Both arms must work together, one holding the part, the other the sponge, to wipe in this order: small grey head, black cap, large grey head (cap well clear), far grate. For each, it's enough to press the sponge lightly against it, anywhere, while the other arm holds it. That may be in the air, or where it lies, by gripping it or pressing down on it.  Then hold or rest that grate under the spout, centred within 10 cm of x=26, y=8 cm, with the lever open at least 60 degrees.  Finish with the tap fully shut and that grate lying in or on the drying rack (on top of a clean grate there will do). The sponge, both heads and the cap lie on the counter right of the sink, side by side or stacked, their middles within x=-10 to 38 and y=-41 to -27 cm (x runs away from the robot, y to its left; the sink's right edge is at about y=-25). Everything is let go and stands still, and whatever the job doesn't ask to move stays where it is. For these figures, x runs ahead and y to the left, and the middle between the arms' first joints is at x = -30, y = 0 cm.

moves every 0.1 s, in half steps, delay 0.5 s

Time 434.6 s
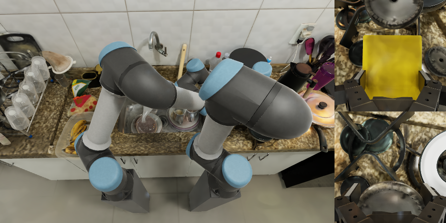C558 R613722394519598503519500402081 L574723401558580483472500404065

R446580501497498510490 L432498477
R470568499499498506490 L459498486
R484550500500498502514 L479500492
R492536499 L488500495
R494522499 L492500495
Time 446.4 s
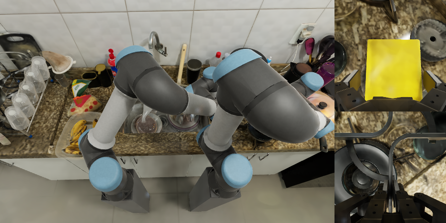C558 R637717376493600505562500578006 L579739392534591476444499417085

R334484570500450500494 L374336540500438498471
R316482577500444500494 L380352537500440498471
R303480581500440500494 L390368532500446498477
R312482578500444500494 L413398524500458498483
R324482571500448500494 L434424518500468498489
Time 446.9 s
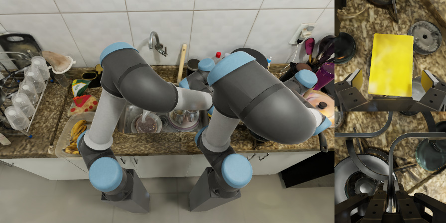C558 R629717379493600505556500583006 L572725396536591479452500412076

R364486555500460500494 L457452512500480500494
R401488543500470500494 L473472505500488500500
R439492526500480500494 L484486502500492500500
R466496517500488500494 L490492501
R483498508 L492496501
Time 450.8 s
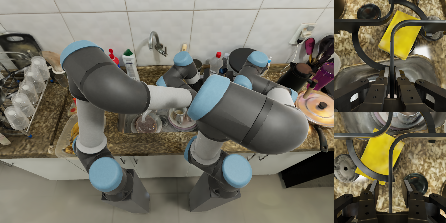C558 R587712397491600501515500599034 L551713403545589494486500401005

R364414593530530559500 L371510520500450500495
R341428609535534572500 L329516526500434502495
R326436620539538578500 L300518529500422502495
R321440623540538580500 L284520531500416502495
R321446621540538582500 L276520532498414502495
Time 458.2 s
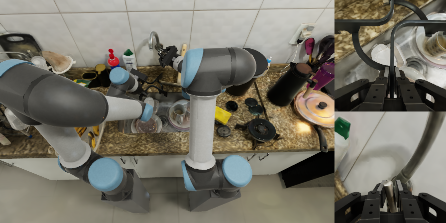C558 R492685464441524577559448562014 L467721415524591535583500445005

R517490512469500533500
R515494512473500526500
R511496509482500518500
R507496507489502511500
R506496505493502505500
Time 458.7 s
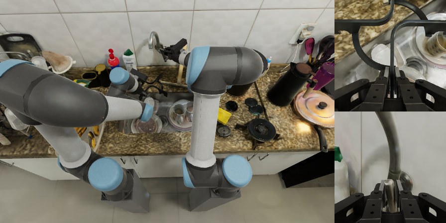C558 R495683467433526569570491571014 L467721415524591535583500445005

R506496505
R506496503
R506496503
R506494503
R506494503
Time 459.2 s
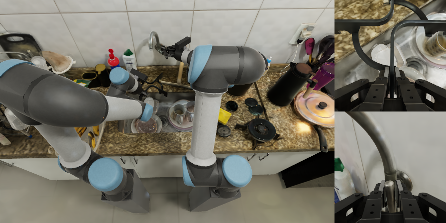C558 R496683468429526566569509571014 L467721415524591535583500445005

R504494502504500496512 L487490489500496500495
R504494500509500493512 L474482479500492500495
R502494498511500491522 L440454456500482500495
R500494498513500489522 L408432437500474500495
R500494496511500491511 L375410426500464500495
R498494496507500493510 L351394421500456500495
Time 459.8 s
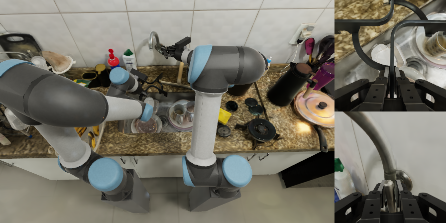C558 R496683468429526566570510571014 L467721415524591535583500445005

R507490489504500496500 L334386432500450502495
R514486481 L321382442500446502495
R540478456 L313378456500442502495
R565468432502500498500 L308376465500440500495
R580464419 L306372473500438500495
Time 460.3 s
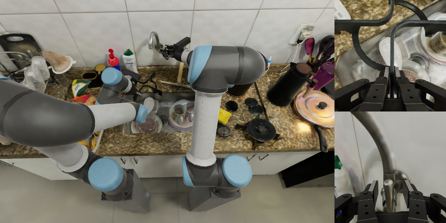C558 R496683468430526567570504571036 L457713409520590537588499453005

R587460412504500498500 L303370477500436500495
R571466427 L303370481500436500495
R556472441 L301372485502438500495
R536480461 L298380488502438500495
R520488476 L296386492502440500495
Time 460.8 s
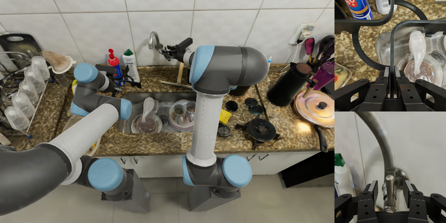C558 R501681462431527567570502571036 L428694401508591542598500483005

R511492487 L287398499500442500495
R505494492 L279406505500442500495
R502494496 L276418512500444500495
R502494498 L275430518500446502495
R500494498 L275444524500450502495
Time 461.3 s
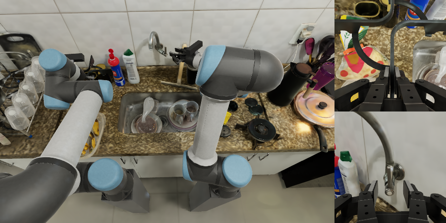C558 R510678454431526568570501571036 L402677399495591542599500512005

R500496498 L272454530500452502495
L271466536500456500495
L269472540500456500495
L269478542500458500495
L269482544500458500495
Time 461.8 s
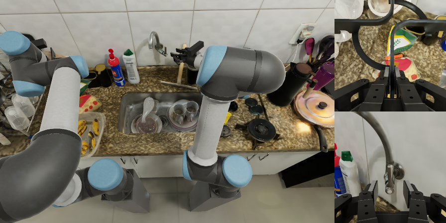C558 R511677453431526568570500571036 L369664400483590539591500541005

L273502540500464500495
L277522537500468500495
L300546529500478500495
L321564521500486500495
L362562513500492500495
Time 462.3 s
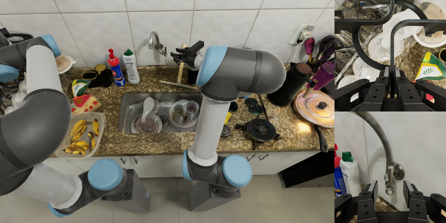C558 R511676452431526568570500571036 L336658406474590534579500561005

L397554508
L433536506
L462520502
L478510502
L490504501
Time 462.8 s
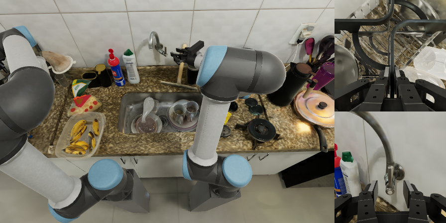C558 R511676452431526568570500571036 L304662412470591530570500572005

L494500501
L496500502
hold
hold
hold
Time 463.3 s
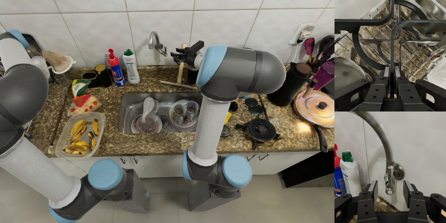C558 R511676452431526568570500571036 L294668413470591529569500573005

hold
hold
L501512506
L503526512
L503558530
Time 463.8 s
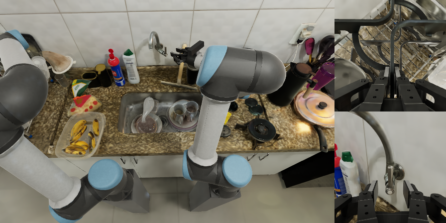C558 R511677452431526568570500571036 L294668413469590530569500573005

L506590547498500498495
L506602547
L506606543
L505600531
L506594521
L505582513
L505572507
L506556503498500498525
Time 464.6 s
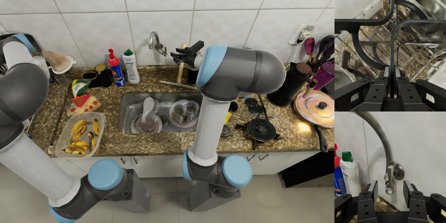C558 R511677452431526568570500571036 L294676417469590530569499573005

L504542500498500498525
L504528498498500500525
L504518498498500500525
L504514498498500500518
L504512498
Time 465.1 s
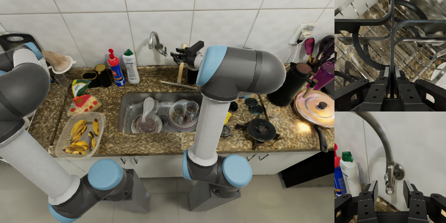C558 R511677452431526568570500571036 L294688421470591530569499573005

L506510499
L506510499
L504508498
L502504498
hold
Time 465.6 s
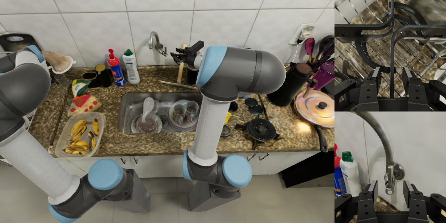C558 R511677452431526568570500571036 L294691421470591530569499573030

hold
hold
L505482494
L511466491
L524418476
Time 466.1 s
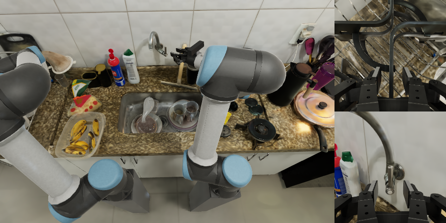C558 R511677452431526568570500571036 L294693421470591529569500573030

L538376463
L546352456
L549340451
L542364458
L533390467
L522424480
L513450489
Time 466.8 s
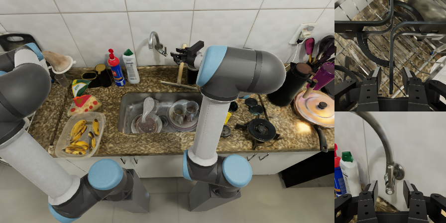C558 R511677452431526568570500571036 L297686418470591528569500573030

L507468495
L502476498
L500484500
L498490502
L498496502
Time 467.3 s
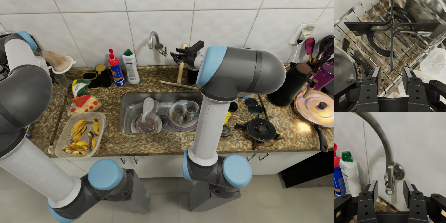C558 R511677452431526568570500571036 L303668412471591528569500573030

hold
hold
L500504500
L500504500
L500504500
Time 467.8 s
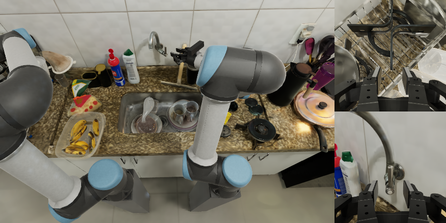C558 R511677452431526568570500571036 L303665412470591529569500573030

L500506500
L500506500
L500506500
L500506500
L500504498
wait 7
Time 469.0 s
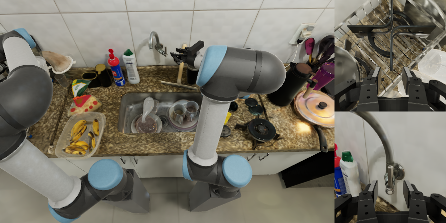C558 R511677452431526568570500571036 L303665412470591529569500573030

hold
hold
hold
hold
hold
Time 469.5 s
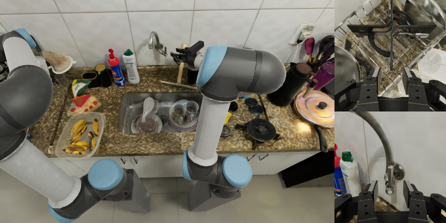C558 R511677452431526568570500571036 L303665412470591529569500573030

hold
hold
hold
hold
hold
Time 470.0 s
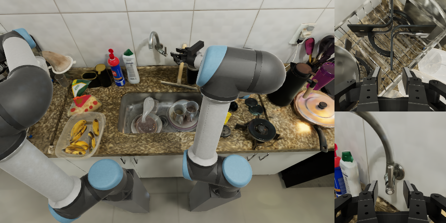C558 R511677452431526568570500571036 L303665412470591529569500573030

done
